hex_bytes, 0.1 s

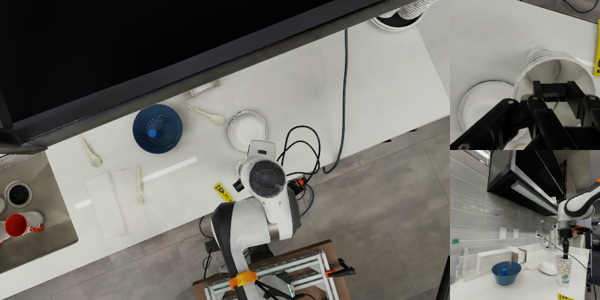R 81 855 -40, 1 100 -1, -79 0 -61, 32. Camera 1013, 0 100 4, 100 0 0

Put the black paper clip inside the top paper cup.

8017FF838800800800FF1
